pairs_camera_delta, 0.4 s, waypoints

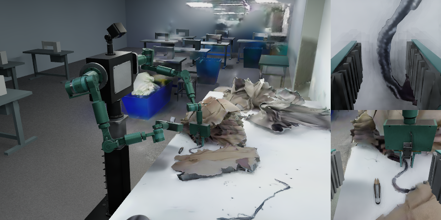R 71 101 1892, 40 3 92, 91 15 -40, 62. L 262 256 2180, 7 95 30, -81 -13 58, 33. Camera 1015, 0 -94 -34

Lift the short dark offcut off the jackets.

R: position x=-1 y=+2 z=+0 rotation rx=+0.1 ry=+0.1 rz=+0.3 grip=-1 | L: position x=+0 y=+9 z=+4 rotation rx=-0.3 ry=-0.5 rz=+0.3
